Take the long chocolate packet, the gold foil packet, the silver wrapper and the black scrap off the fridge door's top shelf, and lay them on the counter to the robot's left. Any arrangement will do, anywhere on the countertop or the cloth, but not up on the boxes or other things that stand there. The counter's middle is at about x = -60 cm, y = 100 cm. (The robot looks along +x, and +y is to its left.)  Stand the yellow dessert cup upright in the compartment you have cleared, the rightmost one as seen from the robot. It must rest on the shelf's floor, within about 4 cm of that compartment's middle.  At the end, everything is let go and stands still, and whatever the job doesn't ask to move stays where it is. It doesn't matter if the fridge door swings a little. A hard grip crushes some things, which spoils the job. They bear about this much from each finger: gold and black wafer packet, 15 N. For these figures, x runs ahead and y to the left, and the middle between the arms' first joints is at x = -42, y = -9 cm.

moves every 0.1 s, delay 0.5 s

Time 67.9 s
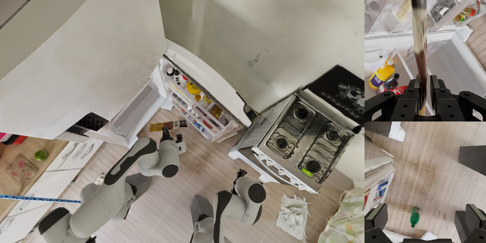C580 R570791218500600503465503406085e531709104 L473791286485578561517563424010e397703176

L457487473496496496500
L457486472496497496500e458530460
L458487472496497496500e459533460
L458487473497498496500
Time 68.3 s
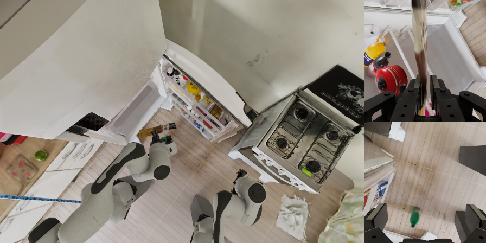C580 R570791218500600503465503406085e531709104 L459788280479581555525559423010e388706167

L458486474497498496500
L458487474497499496500
L459487475498499496500
L459487475498500495500
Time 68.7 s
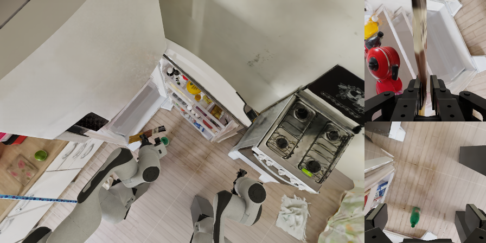C580 R570791218500600503465503406085e531709104 L446786273476584549533555423010e379712158

L459488475498501495500
L460488475498501495500
L460488476499501495500
L459489476499502495500
